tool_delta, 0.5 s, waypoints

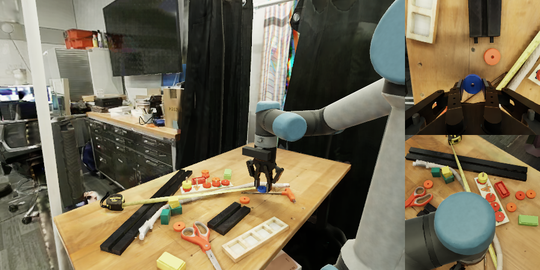R 213 376 694, 0 100 0, -74 0 67, 33. Camera 437, 0 25 97, 100 2 0

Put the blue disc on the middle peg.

R557672493500500516467
